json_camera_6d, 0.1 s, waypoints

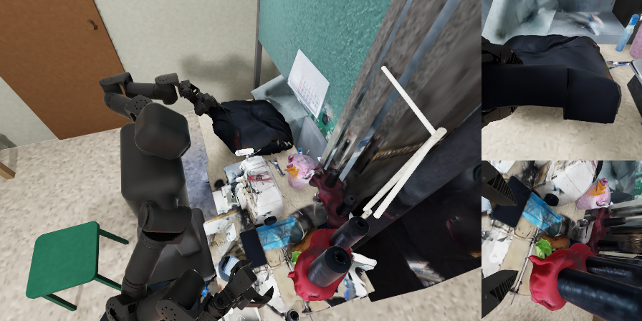R 74 380 818, 62 -7 78, 64 62 -46, 94. L -107 -246 1308, 63 38 68, -74 55 38, 34. Camera 1079, 0 -58 -81
{"right": {"position": [0.074, 0.380, 0.818], "rotation": [0.447, -0.784, -0.430, 0.643, 0.616, -0.455], "gripper": 0.094}, "left": {"position": [-0.107, -0.246, 1.308], "rotation": [0.230, 0.741, -0.631, -0.744, 0.551, 0.377], "gripper": 0.034}}

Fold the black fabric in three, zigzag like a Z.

{"right": {"position": [0.074, 0.380, 0.818], "rotation": [0.447, -0.784, -0.430, 0.643, 0.616, -0.455], "gripper": 0.094}, "left": {"position": [-0.099, -0.261, 1.291], "rotation": [0.230, 0.743, -0.628, -0.744, 0.550, 0.379], "gripper": 0.000}}
